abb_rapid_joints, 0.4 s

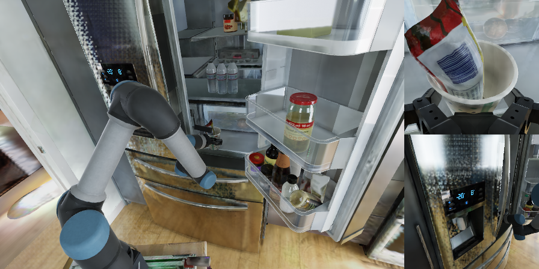R joints -208 -45 115 -219 -74 -9, 703 -148 61, 86 -15 -49, -17 -98 0, 85. Camera -158 -469 705, 76 34 -55, 34 -93 -11
MoveAbsJ [-208.1,-45.0,114.9,-219.3,-74.1,-9.0], vmax, fine, tool0;
g_MoveTo 84.9;

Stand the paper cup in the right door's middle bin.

MoveAbsJ [-208.0,-45.5,115.0,-219.1,-74.2,-9.0], vmax, fine, tool0;
g_MoveTo 80.0;
